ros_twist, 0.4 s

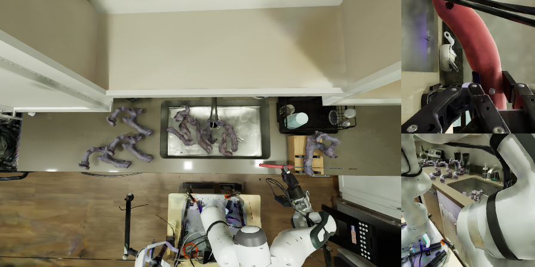R 346 -350 152, 90 43 -1, 1 -1 100, 31. Camera 420 54 1150, 9 6 -99, 5 -100 -6

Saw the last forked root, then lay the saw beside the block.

twist: {linear: {x: -0.012, y: 0.135, z: 0.009}, angular: {x: 0.00, y: 0.00, z: 0.01}}
gripper: {position: 0.000}
